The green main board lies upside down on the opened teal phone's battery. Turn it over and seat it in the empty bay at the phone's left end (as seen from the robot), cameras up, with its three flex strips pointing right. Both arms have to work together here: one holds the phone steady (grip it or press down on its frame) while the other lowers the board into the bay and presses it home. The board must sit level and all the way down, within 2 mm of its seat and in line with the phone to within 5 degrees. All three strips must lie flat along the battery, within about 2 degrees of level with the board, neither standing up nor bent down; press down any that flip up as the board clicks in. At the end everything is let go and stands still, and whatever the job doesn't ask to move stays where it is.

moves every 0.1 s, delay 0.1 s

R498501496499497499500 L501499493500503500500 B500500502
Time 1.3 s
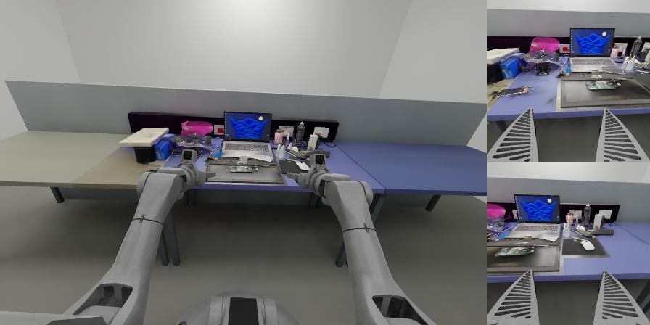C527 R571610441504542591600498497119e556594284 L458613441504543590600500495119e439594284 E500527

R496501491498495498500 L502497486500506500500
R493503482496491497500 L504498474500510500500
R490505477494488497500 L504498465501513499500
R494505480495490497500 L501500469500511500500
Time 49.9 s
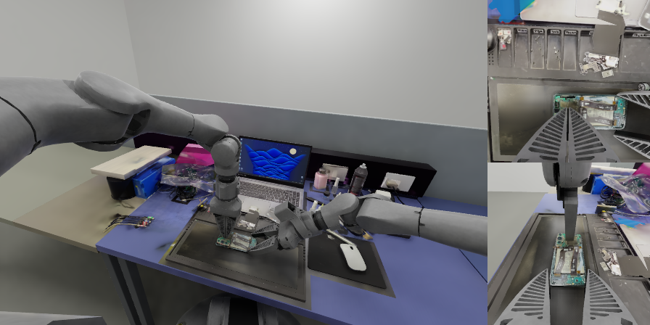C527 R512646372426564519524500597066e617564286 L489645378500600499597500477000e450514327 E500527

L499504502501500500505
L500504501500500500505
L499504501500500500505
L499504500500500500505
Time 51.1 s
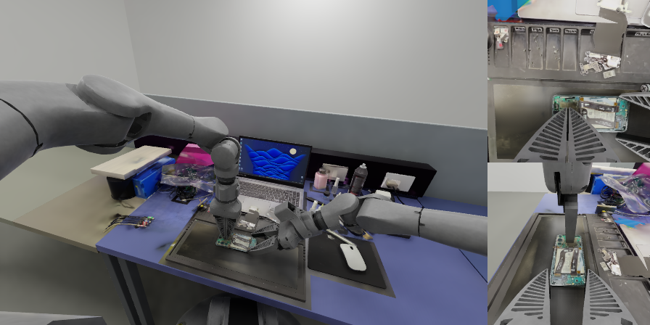C527 R512646372426564519524500597066e617564286 L489647378500600500597500477000e450515327 E500527

L499499500500500500505
L499498499500500500505
L499498499500500500505
L500493500500500500505
L500489501500500500505
L499490501500500500505
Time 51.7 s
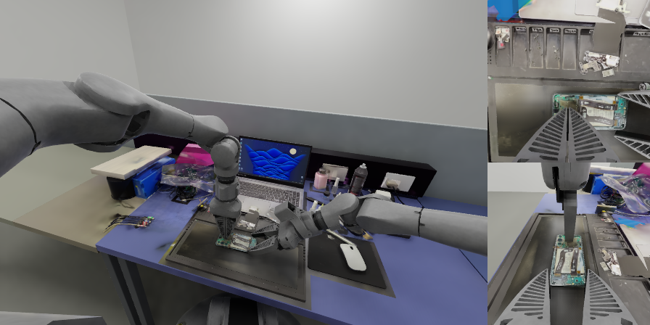C527 R512646372426564519524500597066e617564286 L489644378500600499597499477000e450513327 E500527

L499493500500500500505
L500496499500500500505
L500498500500500500505
L500499500500500500505
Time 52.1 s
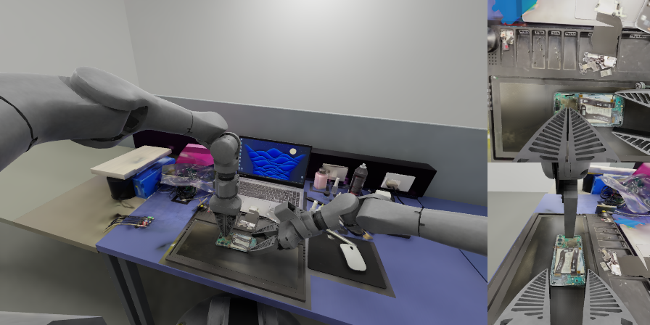C527 R512646372426564519524500597066e617564286 L489643378500600499597500477000e449512327 E500527

L500499501500500500505
R500501500500500500514 L499494500500500500514
R500501500500500500509 L499489499500500499514
L493479493499500495540
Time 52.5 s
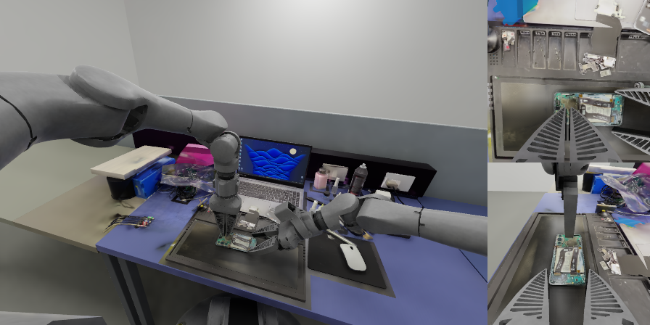C527 R512646372426565519524500597073e617564286 L489642378501600499597499477008e448511327 E500527

R498499499 L488471489499500492540
R498499500 L488476492499499493528
R499497500 L485478491499499492516
R500495499 L483476486498500490509
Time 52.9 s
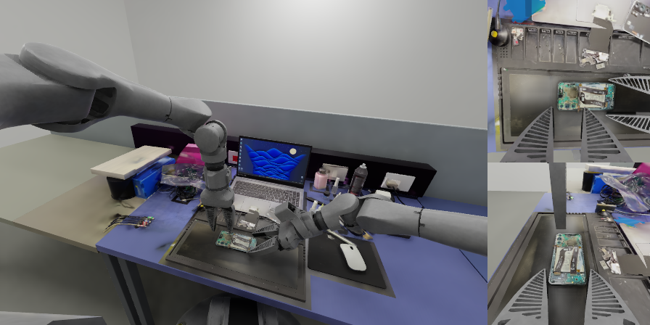C527 R512646372426565519524500597074e617564286 L486633374510599497597490478053e436505324 E500527

R500495500 L485482490499500492500
R506486500 L490489495500500496500
R511477499 L494493496500500497500
R515474500 L496496498
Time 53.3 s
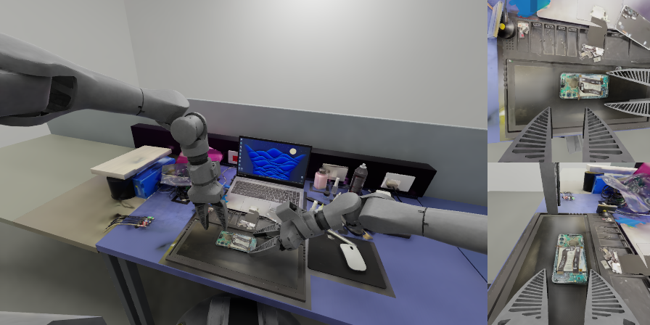C527 R514642370426565518524500597074e619562284 L481626370520598496595480478058e425502321 E500527

R515478501 L498499499
R512481501
R509484501
R508486501
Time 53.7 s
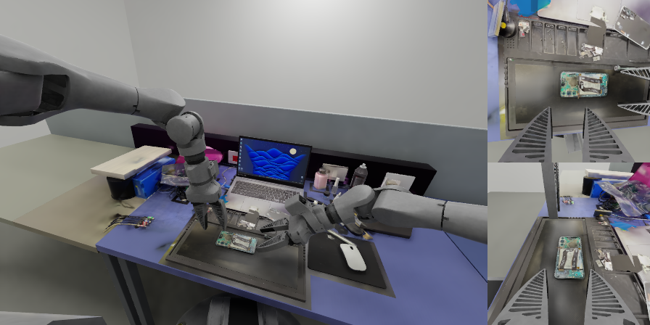C527 R519637369426565518524500597074e622558282 L481626370520598496595479478058e423501320 E500527

R506489502
R504490502
R503490502
R504490502
